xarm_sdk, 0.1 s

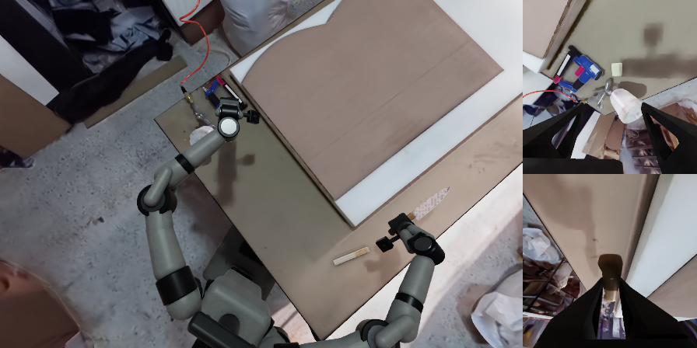R 518 -397 154, 29 -18 -94, 39 92 -6, 24. L 526 366 216, 2 21 -98, -89 -44 -12, 89. Camera 266 63 1128, 16 9 -98, 51 -86 0
right.set_servo_cartesian([518.4, -396.9, 154.2, -176.5, 20.0, 158.4])
right.set_gripper_position(227)
left.set_servo_cartesian([525.7, 365.6, 215.8, -173.1, 10.3, -62.3])
left.set_gripper_position(845)

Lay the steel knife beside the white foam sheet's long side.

right.set_servo_cartesian([511.7, -422.8, 93.2, -176.4, 19.5, 159.2])
right.set_gripper_position(0)
left.set_servo_cartesian([525.7, 365.6, 215.6, -173.2, 10.3, -62.4])
left.set_gripper_position(842)
